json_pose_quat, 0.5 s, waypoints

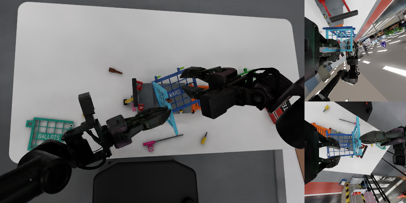R 458 -17 230, 28 44 -85, 86 27 42, 28. L 364 47 256, 35 -93 5, -45 -13 88, 8. Camera 300 194 843, 15 -18 -97, -3 -98 18
{"right": {"position": [0.458, -0.017, 0.230], "rotation": [0.009, -0.538, -0.798, -0.271], "gripper": 0.028}, "left": {"position": [0.364, 0.047, 0.256], "rotation": [0.660, 0.688, -0.043, 0.299], "gripper": 0.008}}

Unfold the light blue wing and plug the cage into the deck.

{"right": {"position": [0.461, 0.005, 0.231], "rotation": [-0.031, -0.520, -0.813, -0.261]}, "left": {"position": [0.364, 0.046, 0.257], "rotation": [0.662, 0.686, -0.044, 0.300], "gripper": 0.000}}
